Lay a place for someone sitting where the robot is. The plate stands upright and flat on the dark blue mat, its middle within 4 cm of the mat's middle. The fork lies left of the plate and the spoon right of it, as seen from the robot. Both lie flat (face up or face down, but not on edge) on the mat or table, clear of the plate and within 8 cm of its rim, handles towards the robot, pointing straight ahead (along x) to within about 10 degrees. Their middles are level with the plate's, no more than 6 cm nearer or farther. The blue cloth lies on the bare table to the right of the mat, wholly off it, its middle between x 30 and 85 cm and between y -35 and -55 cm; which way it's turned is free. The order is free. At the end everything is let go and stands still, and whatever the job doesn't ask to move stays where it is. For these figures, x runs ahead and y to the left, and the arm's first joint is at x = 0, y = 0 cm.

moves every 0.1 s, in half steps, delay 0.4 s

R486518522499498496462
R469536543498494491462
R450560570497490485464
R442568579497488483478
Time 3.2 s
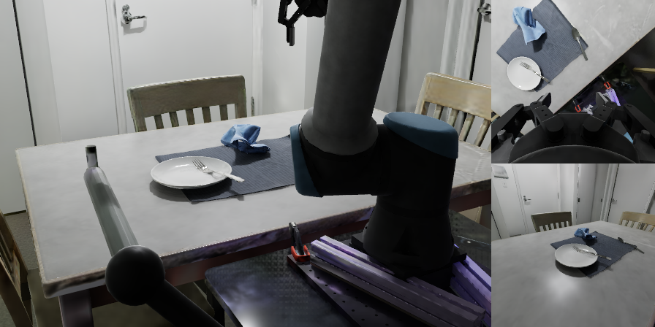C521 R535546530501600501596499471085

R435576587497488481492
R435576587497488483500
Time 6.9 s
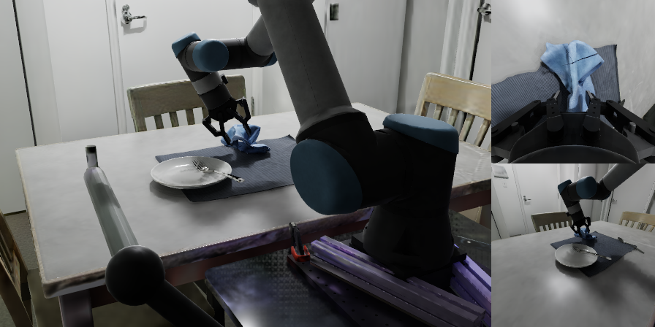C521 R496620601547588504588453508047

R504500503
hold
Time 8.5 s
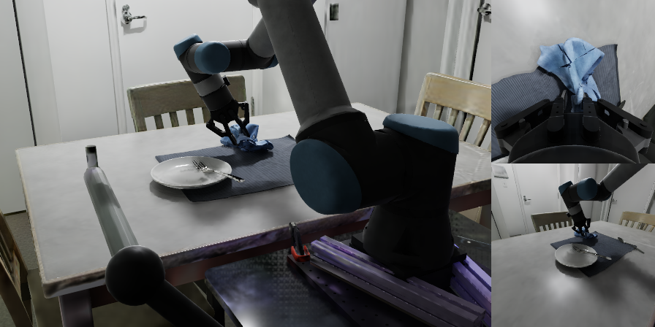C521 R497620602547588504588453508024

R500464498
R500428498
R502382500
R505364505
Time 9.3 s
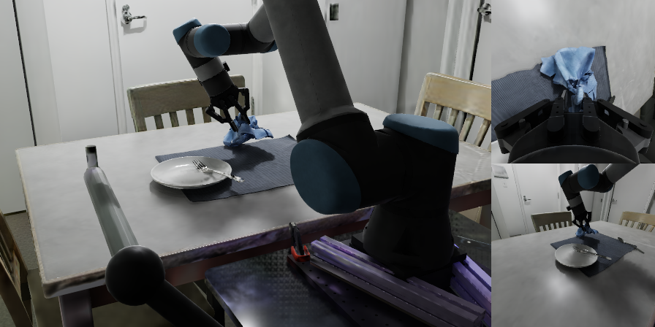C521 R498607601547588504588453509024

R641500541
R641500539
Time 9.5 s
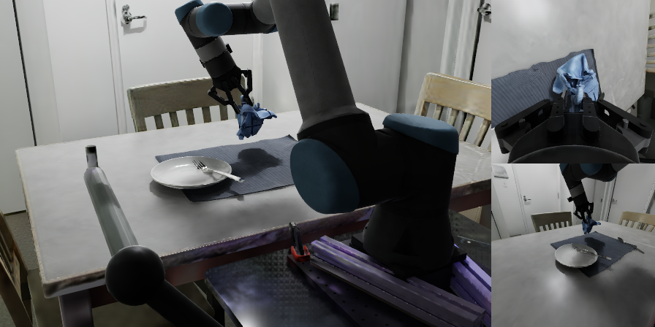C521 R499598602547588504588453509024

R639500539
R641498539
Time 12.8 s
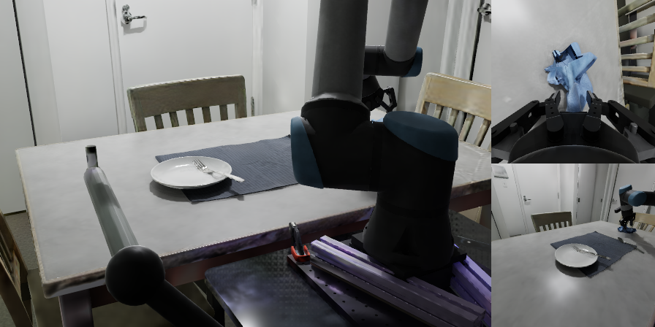C521 R599616619547588504588453508051

hold
R486472499
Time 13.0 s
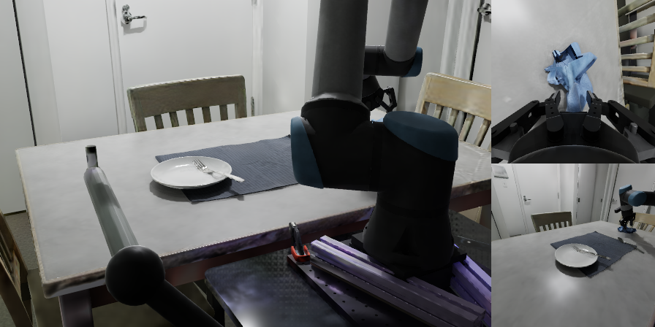C521 R599616619547588504588453508051

R474444497
R447430470499500504475
R431440444498500510475
R419474411498498520476
R421502400497496526491
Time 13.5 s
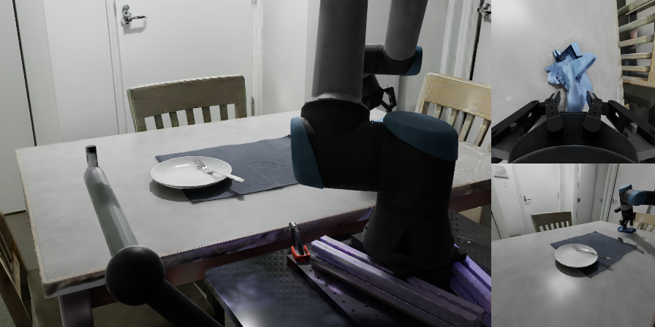C521 R598614619546588504588453508051

R424522388496494530500
R425522388496496530500
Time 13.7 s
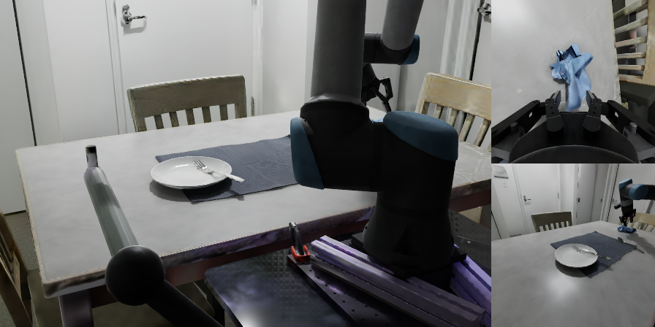C521 R593608616545589504589455508042

R425520388496496530500
R425520388497496528500
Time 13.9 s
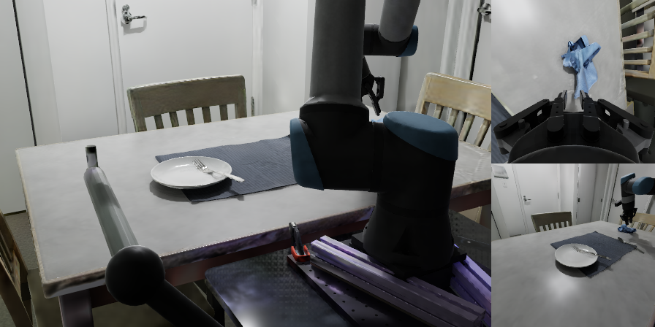C521 R588605610541591503591458509026

R427520389497494528500
R427522389499496528500
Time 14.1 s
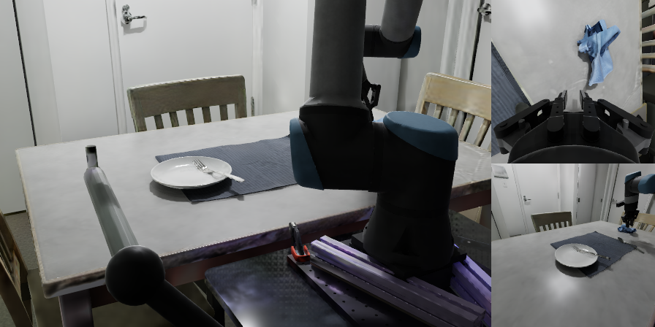C521 R581607600533595503594467511025

R437518403497496526500
R447516417498498522500
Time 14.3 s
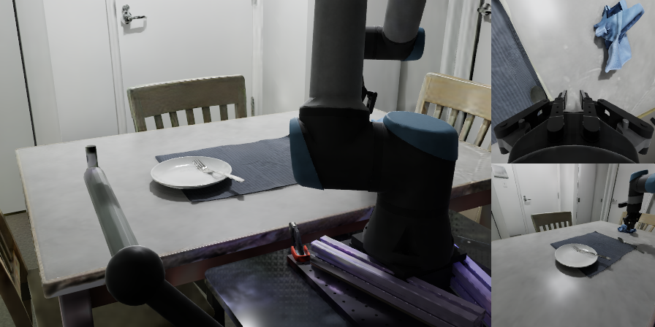C521 R572610587521598502597479513025

R472508454498498512500
R489504482
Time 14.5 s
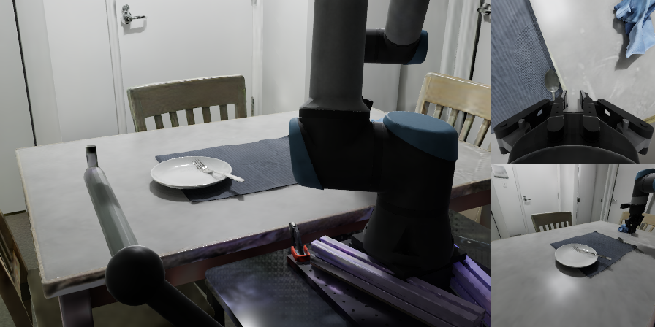C521 R567611579515599501598485514025

hold
hold
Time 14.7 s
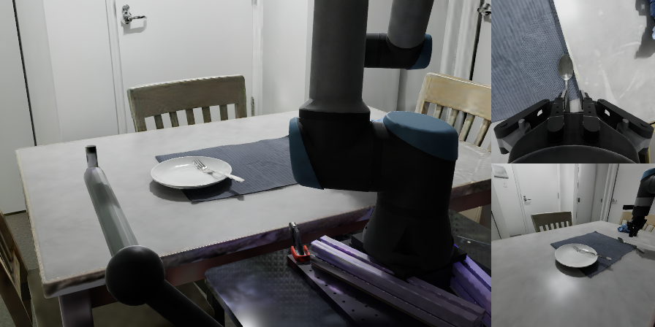C521 R560613568504600500599496516025

hold
R500516510
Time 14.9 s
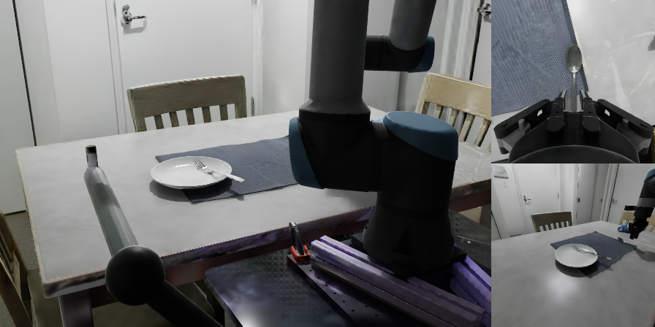C521 R557614564501600500599499516025

R498532522
R497544526502500502500
R496546524
R498542512
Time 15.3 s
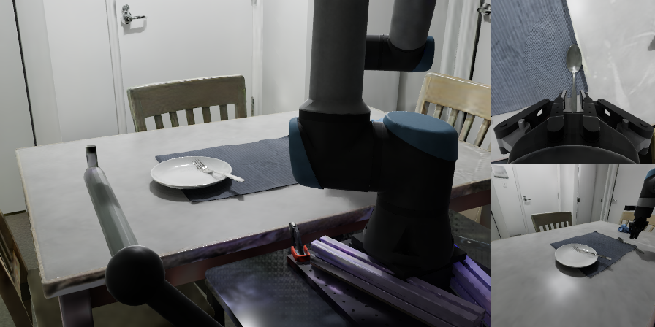C521 R557614564501600500599499516025

R499538506
R498526500
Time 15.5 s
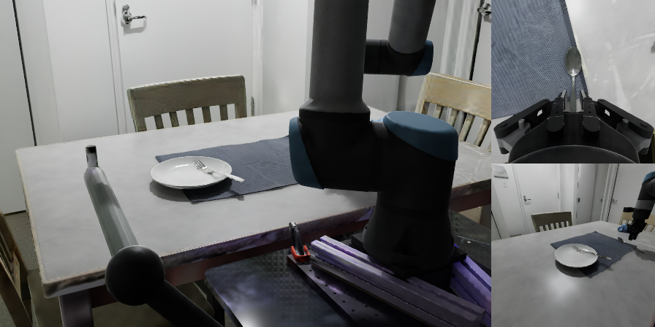C521 R557617566500600500599500516025

R498522500
R498512498
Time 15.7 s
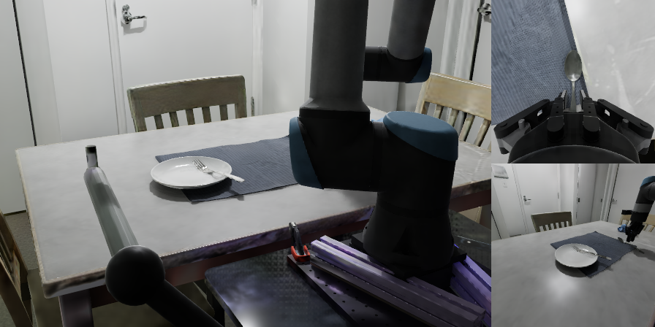C521 R557621568500600501599500516025

R498508498
R498502498
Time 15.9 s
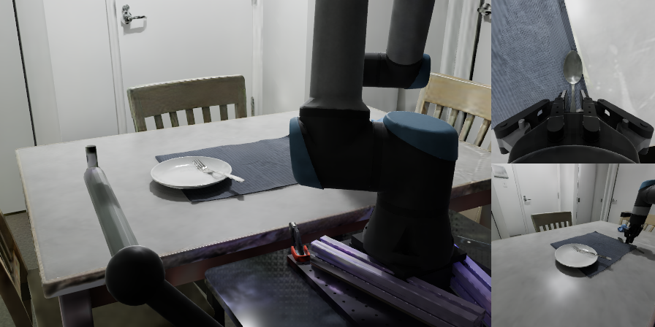C521 R557624569500600501599500516025

R498502498
R498502498
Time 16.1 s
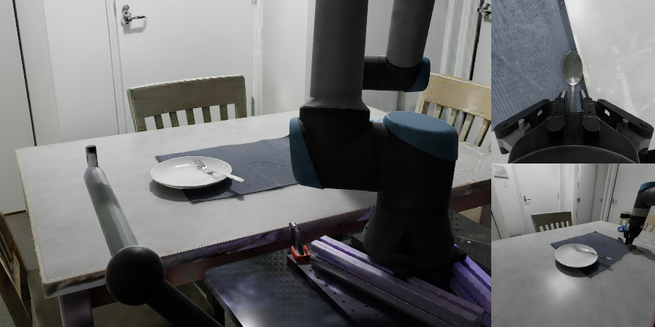C521 R557626569500600501599500516025

hold
hold
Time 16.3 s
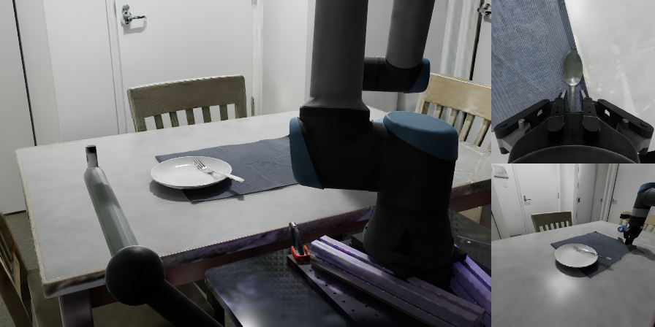C521 R557626569500600501599500516025

R498502498500500500475
R498500498500500500475
R498500500500500500476
R500500500500500500491
R500500500500500500494
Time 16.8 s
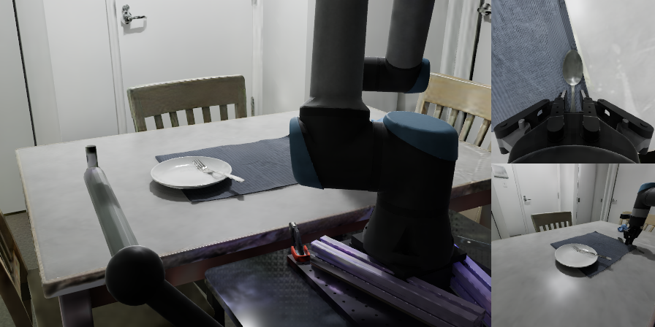C521 R557626569500600500599500516025

R500500500500500500494
R500500500500500500494
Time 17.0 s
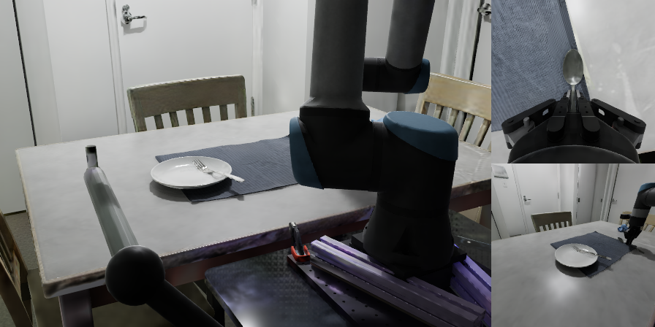C521 R557626568500600500599500516008

R500470500
R500440500
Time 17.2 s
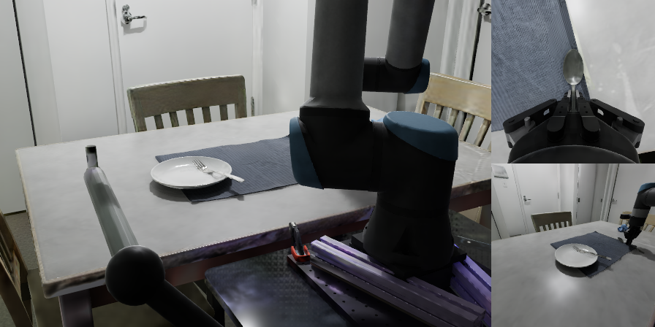C521 R557627568500600500599500516007

R479420525500494500494
R456424549500486500494
R428454578500474500494
R418478588500468500494
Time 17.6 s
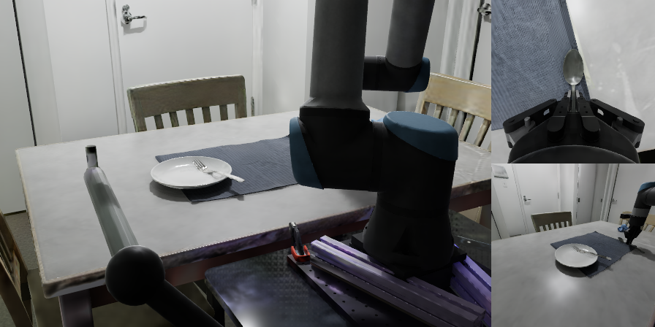C521 R557624568500600500599500516006

R413500593500464500494
R413502592500464498494
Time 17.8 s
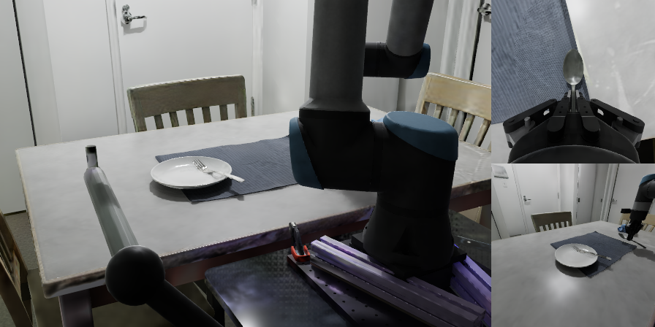C521 R555617570499600500598501518006

R437526565500474498494
R460546541500486500494
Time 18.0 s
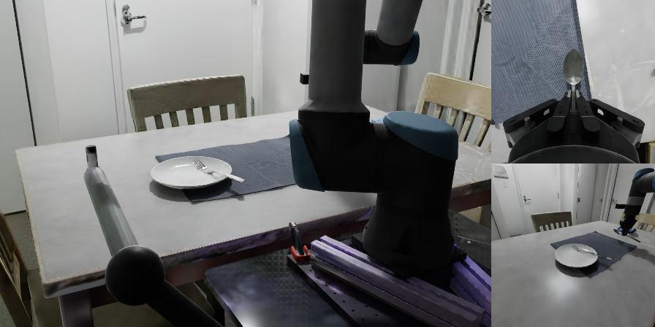C521 R548613577499600499596501527006

R487560514
R495558507
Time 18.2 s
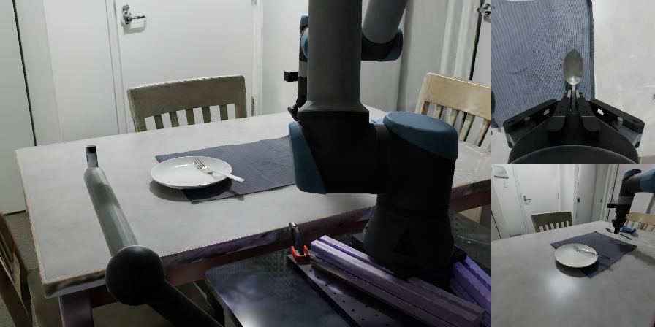C521 R540613586500600499593501537006

R500544502
R500530502
